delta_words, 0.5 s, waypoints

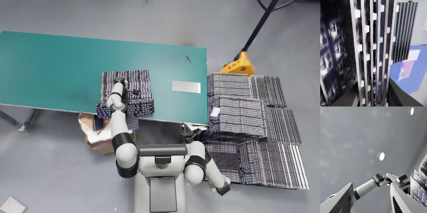R 181 1191 516, -32 -64 70, -27 76 58, 44. L -239 1178 674, 4 89 -46, 8 -46 -88, 26. Camera 1299, 1 87 49, 100 -1 0

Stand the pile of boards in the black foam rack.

R right 0 open 1 L right 5 up 8 away 2 tipaway 0 close 26
